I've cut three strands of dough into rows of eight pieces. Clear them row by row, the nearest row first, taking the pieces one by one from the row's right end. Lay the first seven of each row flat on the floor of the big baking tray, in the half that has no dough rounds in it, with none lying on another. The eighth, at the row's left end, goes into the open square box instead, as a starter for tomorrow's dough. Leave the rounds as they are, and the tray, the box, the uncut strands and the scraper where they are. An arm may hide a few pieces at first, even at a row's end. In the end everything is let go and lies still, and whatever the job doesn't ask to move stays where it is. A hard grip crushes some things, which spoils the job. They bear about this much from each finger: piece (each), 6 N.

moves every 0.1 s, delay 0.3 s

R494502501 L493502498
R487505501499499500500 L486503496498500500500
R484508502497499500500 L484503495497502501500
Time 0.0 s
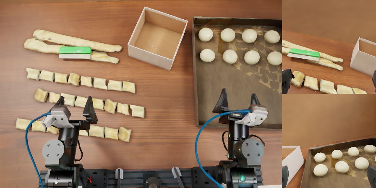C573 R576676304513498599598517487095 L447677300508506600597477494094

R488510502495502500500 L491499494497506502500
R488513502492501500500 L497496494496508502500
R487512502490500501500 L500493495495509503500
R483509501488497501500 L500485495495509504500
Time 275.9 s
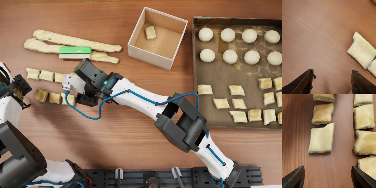C573 R439713316436576507514503599057 L383705324464578551581500558045

R486510501500504498500
R489510501501504498500
R491509500500504498500
R493508500500504498500
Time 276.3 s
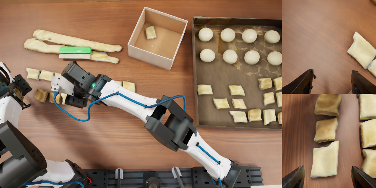C573 R431715315435576507515504599057 L383705324464578551581500558045

R494508500500503498500
R494508500501503497500
R494510499501503497500
R495509499501503497500
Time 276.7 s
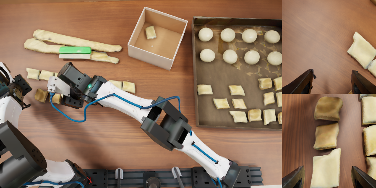C573 R427717315435576507516504599057 L383705324464578551581500558045

R497507499500503498500
R499505500500503498500
R500504501500503498500
R501503501501503498500
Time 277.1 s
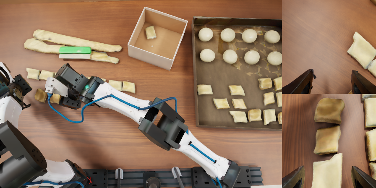C573 R425718315435576507516504599057 L383705324464578551581500558045

R501504500500503498500
R502505500500503497500
R501504500500503498500
R500503500
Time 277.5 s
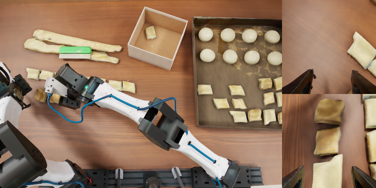C573 R425718315435576508516504599057 L383705324464578551581500558045

hold
hold
hold
hold
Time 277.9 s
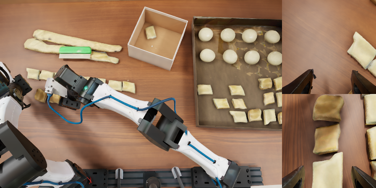C573 R425719315437577509518504598057 L383705324464578551581500558045

hold
R502512498500499499500
R503521496499499498500
R506528494498499496500
R508534493497499495500
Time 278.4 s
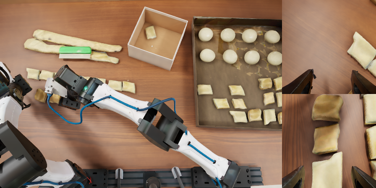C573 R425719315437577510519503598057 L383705324463578551581500558045

R507532493498499496500
R506524495499499497500
R506518495499499497500
R505515496
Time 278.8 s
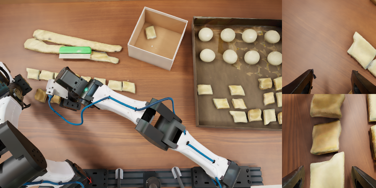C573 R425724315437577509519503598057 L383705324463578551581500558045

R503507498500499499500
R500500500500499500500
R501499499
hold
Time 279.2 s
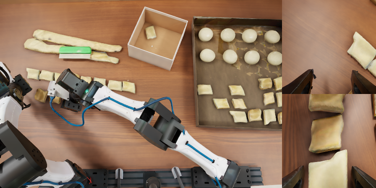C573 R425726315437577509519503598057 L383705324463578551581500558045

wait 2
R501500499500499500495
R501500499500499500495
R501500499500499500495
R501500499500499500495
R501500499500499500495
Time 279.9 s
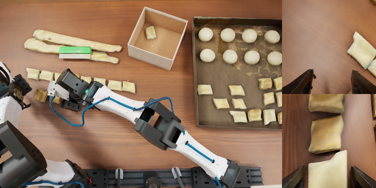C573 R425726315437577509519503598054 L383705324463578551581500558045

R501500499500500500495
R501500499500500500495
R501500499500500500495
R500498500500500500495
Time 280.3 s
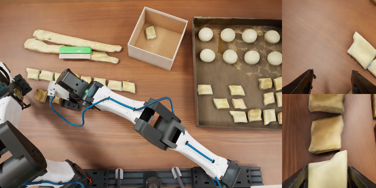C573 R425726315437577509519503598046 L383705324463578551581500558045

R500499500500500500495
R500498500
hold
hold
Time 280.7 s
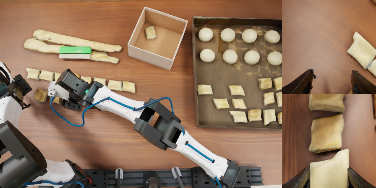C573 R425727315437577509518503598041 L383705324463578551581500558045

R501493500
R502486500
R501476501501500502500
R501465501502500503500
R499453502503500505500
R497443503504500507500
R496450504504500506500
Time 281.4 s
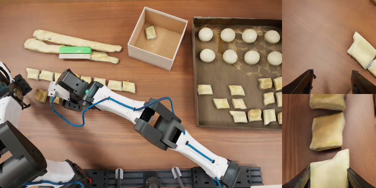C573 R426726314438578509518504598040 L383705324463578551581500558045

R497464503503500505500
R498477502502500503500
R498482502
R498482502
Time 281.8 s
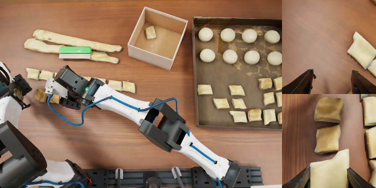C573 R426716315436576510518502598040 L383705324463578551581500558045

R498482502501500503500
R498482503501500503500
R498484502501500503500
R498487502
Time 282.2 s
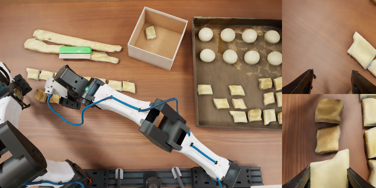C573 R426716314436576510518502598040 L383705324463578551581500558045

R498493502
R498498502
hold
hold
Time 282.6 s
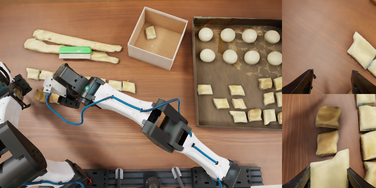C573 R425712315435575511518502598040 L383705324463578551581500558045

hold
hold
R500503500
R501504500
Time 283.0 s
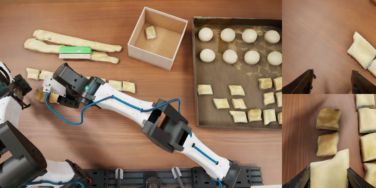C573 R425711315434574511518502598040 L383705324463578551581500558045

R501505499
R501505499
R501505500
R505504500
R508504500
R515504499
R521502500500501499500
R528493503501502500500
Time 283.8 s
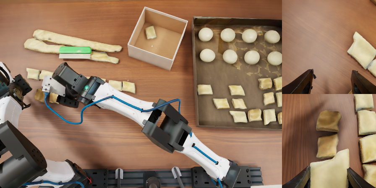C573 R425711315433574511518502598040 L383705324463578551581500558045

R533487506502504501500
R539486507502505501500
R543489506501506501500
R546494506501508500500
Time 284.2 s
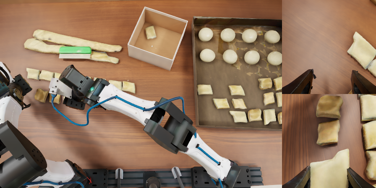C573 R431714314435575510519503598040 L383705324463578551581500558045

R547496505500509499500
R548497505500510499500
R548497506500511499500
R549497507500513499500
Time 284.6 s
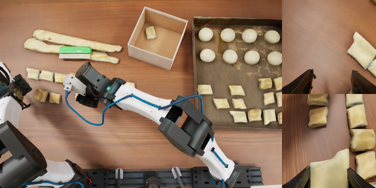C573 R444711315435574515524502597040 L383705324463578551581500558045

R549497507500514499500
R549498507501514499500
R550499507501515499500
R550500507500515499500
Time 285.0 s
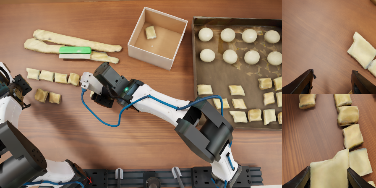C573 R460709317437575521534503594040 L383705324463578551581500558045

R551500506500516498500
R550500506500516498500
R550500506500516499500
R550501507500517499500
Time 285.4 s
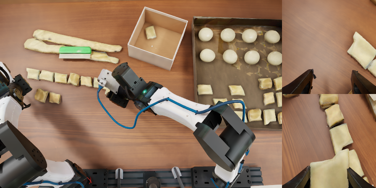C573 R473708318439574528544502590040 L383705324463578551581500558045

R551502506500517498500
R551503505500517498500
R552503505500517499500
R543503504500515499500
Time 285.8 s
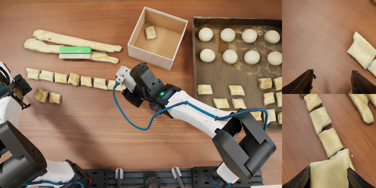C573 R487706319444575536557503582040 L383705324463578551581500558045

R543504503499515498500
R545504503499516498500
R550505502499517498500
R553506501498517498500
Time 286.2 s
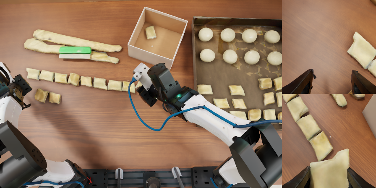C573 R501705321450574544568503574040 L383705324463578551581500558045

R553508500498517497500
R552508500498517497500
R552508499498517497500
R552508499497517498500
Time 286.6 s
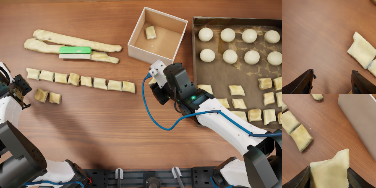C573 R514703323456574551578503563040 L383705324463578551581500558045

R552509498497517498500
R551509498497516498500
R551510497497516498500
R538510496497512498500
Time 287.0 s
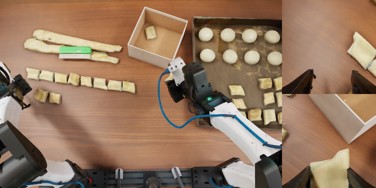C573 R529702324465574557587503549040 L383705324463578551581500558045

R537512495497511498500
R540513494497512498500
R546513494496513498500
R546512494496513498500
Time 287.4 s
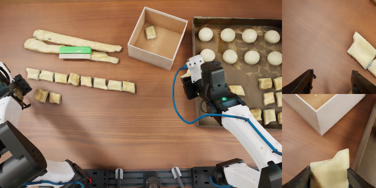C573 R543701326474574562593503536040 L383705324463578551581500558045

R545514495497511498500
R544515495497510499500
R542518494497509499500
R541520495497509500500
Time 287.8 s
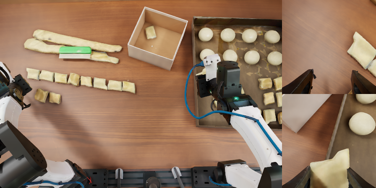C573 R558702327484575565598503521040 L383705324463578551581500558045

R539524495496508500500
R539528494495507500500
R538528494495506500500
R538527494496506500500
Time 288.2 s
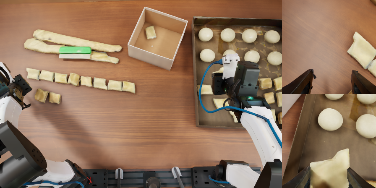C573 R573702328493574567600503508040 L383705324463578551581500558045

R538526495496506500500
R538524496496505500500
R538522497497504501500
R539517502499503500500
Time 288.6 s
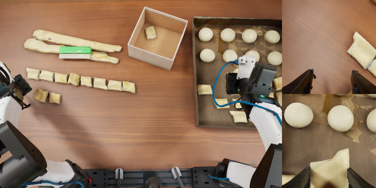C573 R587707328500575566600502497040 L383705324463578551581500558045

R537513506
R534513506
R527512507
R523511510501498499500
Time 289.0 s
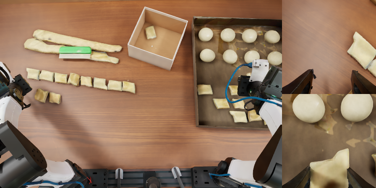C573 R601714327504577564599503489040 L383705324463578551581500558045

R509518502500498500500
R499525493497498502500
R492530485495498503500
R490530483494499503500
